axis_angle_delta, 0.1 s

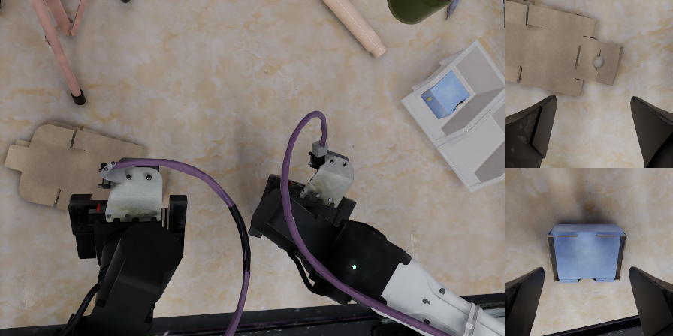R 245 -16 62, 31 -13 -94, -30 -95 3, 90. L 269 231 125, 65 0 -76, -1 -100 -1, 80. Camera 302 199 703, 5 -24 -97, -1 -97 24

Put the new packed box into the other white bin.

right position: 0.2 -0.1 -1.0; rotation: 0.01 -1.00 0.01 1.9; gripper: 9.1
left position: 0.1 -0.5 -0.6; rotation: -0.02 0.60 -0.80 2.4; gripper: 8.0
